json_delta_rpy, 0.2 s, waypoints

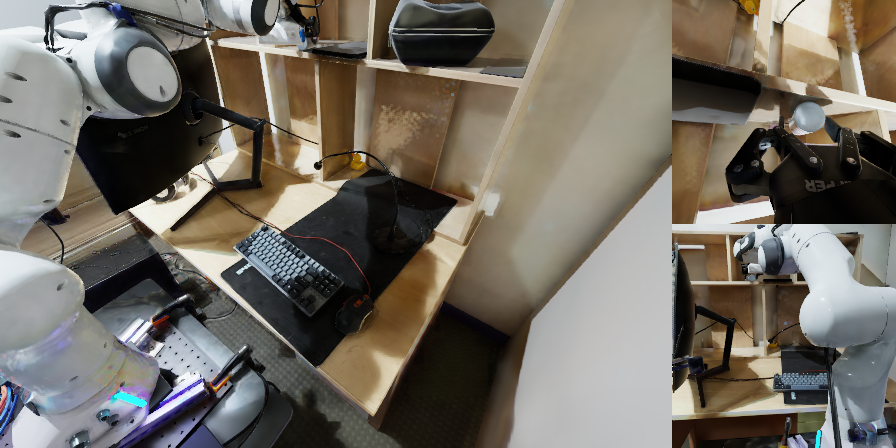R 911 236 514, 78 22 -59, -27 96 0, 68. Camera 95 -466 626, 62 44 -65, 58 -82 -1

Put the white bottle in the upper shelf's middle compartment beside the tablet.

{"arm": {"position": {"x": -68.6, "y": -19.6, "z": 62.8}, "rotation": {"roll": 0.1, "pitch": 0.3, "yaw": 0.1}, "grip": 1.00}}
